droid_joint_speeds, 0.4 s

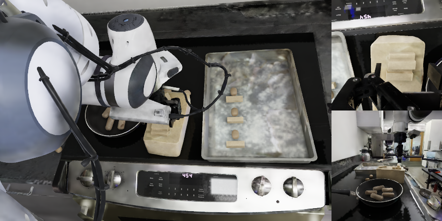R joints 21 9 -19 -142 8 151 -1, 477 12 130, -1 2 -100, 9 100 2, 74. Camera -4 -208 872, 56 22 -80, 14 -98 -17

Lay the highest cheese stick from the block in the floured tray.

[0.01, -0.03, 0.00, -0.04, -0.01, 0.03, 0.01, 0.16]
